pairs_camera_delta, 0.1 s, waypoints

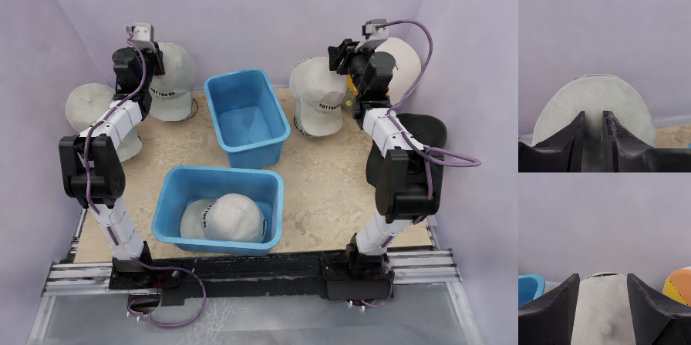R 228 -354 819, -24 -90 36, 96 -17 23, 46. L -315 -372 892, 7 -88 47, 99 10 3, 16. Camera 893, -1 -50 -87

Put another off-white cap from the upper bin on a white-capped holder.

R: position x=+1 y=+0 z=+0 rotation rx=+0.4 ry=-0.2 rz=-0.1 grip=-1 | L: position x=+0 y=+1 z=+2 rotation rx=-0.3 ry=-0.3 rz=+0.0 grip=+30
